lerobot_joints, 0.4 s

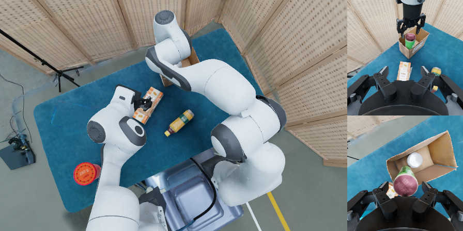R joints -4 26 8 -94 -4 119 -10, 673 -218 221, 0 0 -100, -49 -87 0, 85. L joints -7 -8 -19 -136 -50 159 20, 537 -16 323, 42 -47 -77, -75 -66 -1, 85. Camera 251 -37 1101, 17 -9 -98, -45 -89 0
{"right_j1.pos": -4.2, "right_j2.pos": 25.7, "right_j3.pos": 8.2, "right_j4.pos": -94.0, "right_j5.pos": -4.4, "right_j6.pos": 119.4, "right_j7.pos": -10.2, "right_grip.pos": 99, "left_j1.pos": -7.3, "left_j2.pos": -8.3, "left_j3.pos": -18.7, "left_j4.pos": -135.9, "left_j5.pos": -49.9, "left_j6.pos": 158.7, "left_j7.pos": 19.7, "left_grip.pos": 100}

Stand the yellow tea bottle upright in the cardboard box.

{"right_j1.pos": -4.2, "right_j2.pos": 18.2, "right_j3.pos": 9.6, "right_j4.pos": -99.6, "right_j5.pos": -3.2, "right_j6.pos": 117.6, "right_j7.pos": -5.8, "right_grip.pos": 80, "left_j1.pos": -6.7, "left_j2.pos": -17.2, "left_j3.pos": -11.9, "left_j4.pos": -142.9, "left_j5.pos": -53.5, "left_j6.pos": 151.6, "left_j7.pos": 27.9, "left_grip.pos": 100}
